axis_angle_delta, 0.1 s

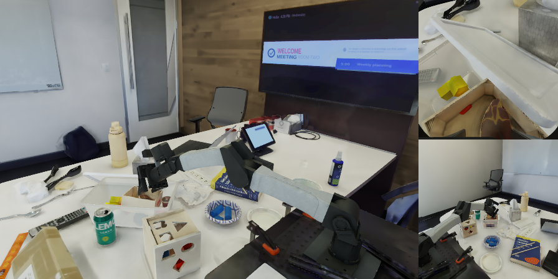R 684 157 98, 78 20 -60, 6 -97 -24, 63. Camera -100 571 642, 67 -65 -34, -69 -72 3

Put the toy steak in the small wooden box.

position: -0.2 0.3 -0.6; rotation: 0.31 0.25 0.92 1.0; gripper: 7.1
